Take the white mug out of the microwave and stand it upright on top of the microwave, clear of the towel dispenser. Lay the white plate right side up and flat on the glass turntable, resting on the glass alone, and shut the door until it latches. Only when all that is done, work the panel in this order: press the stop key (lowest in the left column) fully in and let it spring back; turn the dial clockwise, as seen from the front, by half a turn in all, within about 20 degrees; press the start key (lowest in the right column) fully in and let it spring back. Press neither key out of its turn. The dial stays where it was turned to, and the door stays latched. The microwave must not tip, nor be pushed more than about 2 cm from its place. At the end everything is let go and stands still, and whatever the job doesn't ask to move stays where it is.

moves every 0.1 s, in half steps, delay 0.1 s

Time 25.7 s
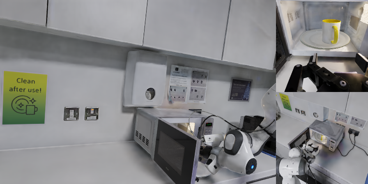C506 R588601503455518588589500545088e674496407

hold
R493500529505500504460
R486500558509500506460
R480500584513500508460
R472508604512502511466
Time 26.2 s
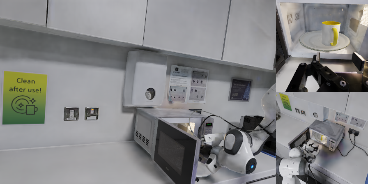C506 R588599507454514588589498546067e673496409

R470516595510502510475
R467522597510502510485
R464522600511500512494
R467520580508500512500
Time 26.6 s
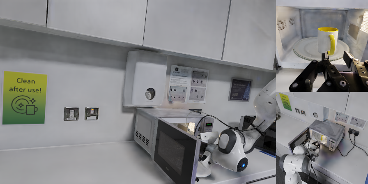C506 R585598519454507589589498546042e669499416

R470520573506502508500
R470518566503502508500
R467514561503500508500
R467514561502500506500
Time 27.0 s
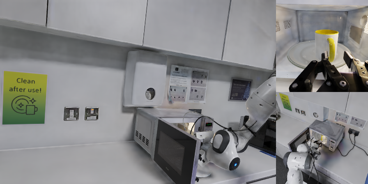C506 R582599528454504589589499546042e666503422

R469518555501500504494
R472520548501500504494
R476522543498500504495
R477522540
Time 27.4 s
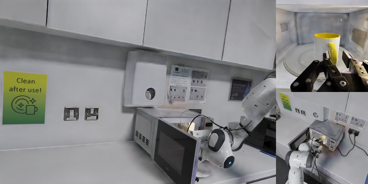C506 R580598533454502589589499546036e664505426

R474522532497500502486e467524520
R468522527497500502486e465524516
R462520519497500502488
R459520514
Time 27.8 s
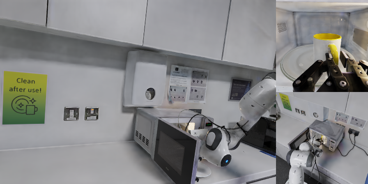C506 R577598536454503589589499546022e662506427

R463522513
R473522514
R478524517
R479522522
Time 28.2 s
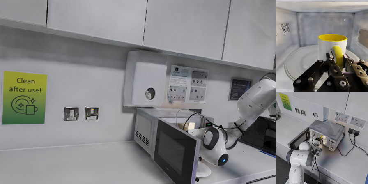C506 R574598536453502588588499547022e661508428

R478522525
R480522523
R485522520
R487524516
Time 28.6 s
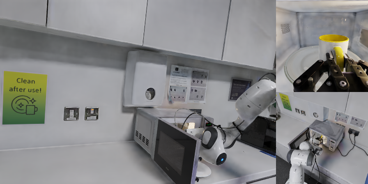C506 R573598538453502588588500547022e660508428

R489524512e472518505
R491524511
R491522511
R491520508
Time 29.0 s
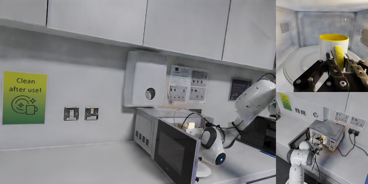C506 R572599539454503589589499546022e658509429

R493514507
R496508505
hold
R503496501
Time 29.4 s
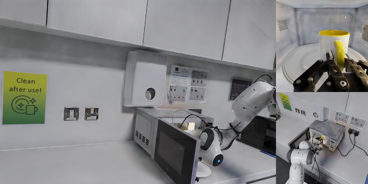C506 R571602540455503589589500545022e656511429

R502494499
R503494498
R503496498
R503496498
R503496498
R503496498
R503496498
R503496498
R503496498
R503496498
R502498496
R502500496
